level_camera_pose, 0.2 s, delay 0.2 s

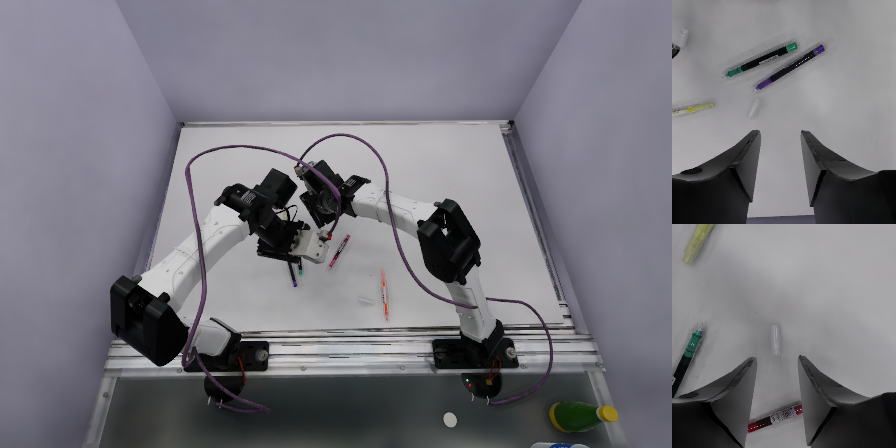R -35 892 529, -33 84 43, 79 1 61, 36. L -122 794 384, 33 94 5, -28 14 -95, 36. Camera 951, 0 87 49, 100 0 0
R491723382467584543579501561036 L469699346533594505472514405036

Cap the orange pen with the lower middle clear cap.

R490731383467583545580500559036
